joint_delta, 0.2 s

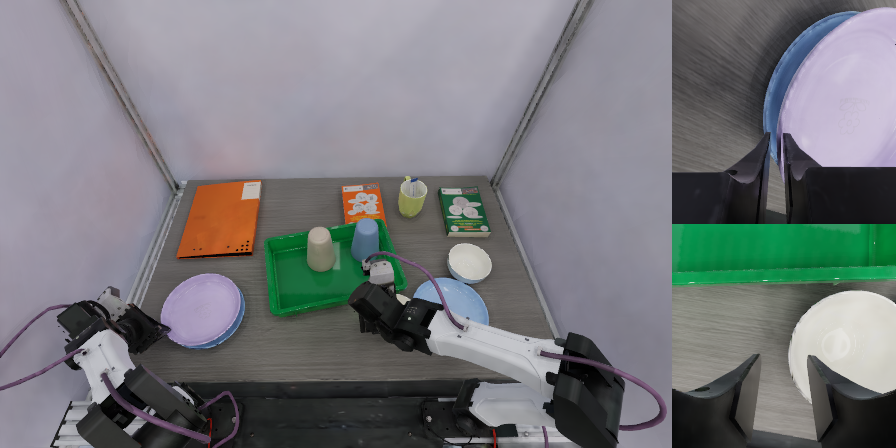R joints 55 71 45 -30 28 38, 212 -101 102, 66 14 -73, 18 -98 -2, 38. L joints 53 60 33 -36 28 -1, 188 417 73, 62 2 -79, 58 -69 44, 6. Camera -126 -23 882, 62 1 -78, 0 -100 -2

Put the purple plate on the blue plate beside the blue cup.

R500500500500500500499 L502494497505515494494
